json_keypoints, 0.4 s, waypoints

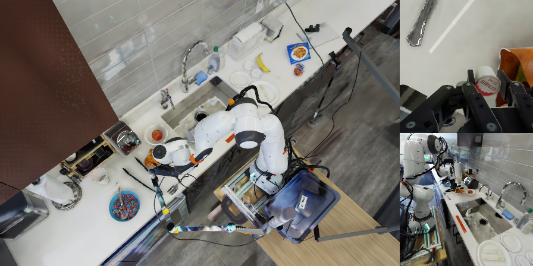R 384 391 265, 14 -20 -97, 74 67 -2, 34. Camera -145 622 1713, 34 -30 -89, -65 -76 0
{"arm": {"points": [367.1, 414.3, 381.3, 364.3, 372.8, 265.6, 404.4, 408.8, 264.3]}}

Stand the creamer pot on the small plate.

{"arm": {"points": [395.2, 255.8, 386.7, 400.8, 227.7, 269.7, 418.3, 238.8, 269.7]}}
